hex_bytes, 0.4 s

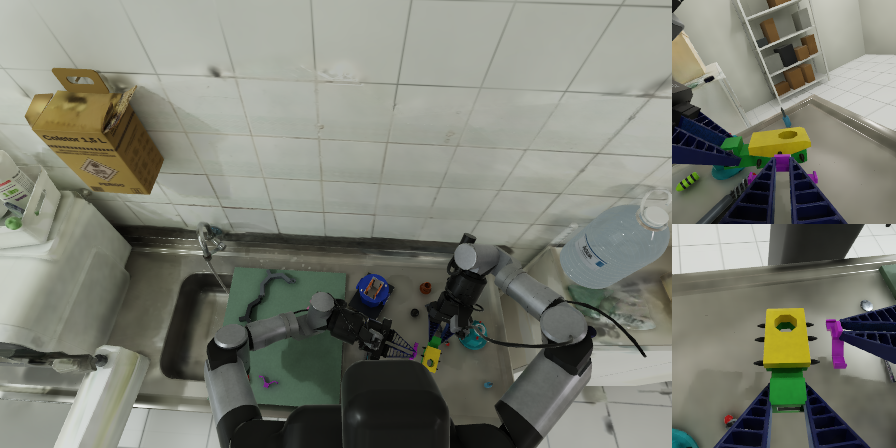R 266 1070 209, -31 70 -65, -94 -16 29, 26. L 195 1063 175, 92 4 -39, -38 32 -87, 13. Camera 1170, -1 88 48, 100 1 0

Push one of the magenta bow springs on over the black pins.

800800800800800800FFF7EB7F384287882876DFFF
